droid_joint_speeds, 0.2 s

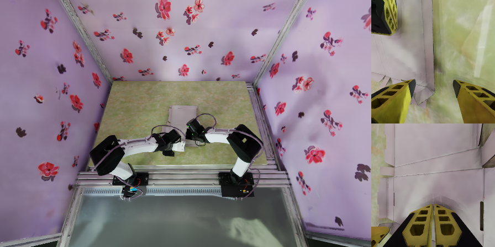R joints 44 98 46 -4 3 49, 283 -34 15, 42 36 -83, 1 -92 -39, 0. L joints -54 86 42 -26 -7 43, 195 70 26, 31 -20 -93, -94 6 -32, 69. Camera -165 -5 951, 50 -1 -87, 0 -100 1

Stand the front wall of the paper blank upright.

[0.00, 0.00, 0.00, 0.00, 0.00, 0.00, 1.00, -0.01, 0.04, 0.02, 0.01, 0.00, 0.01, 0.25]
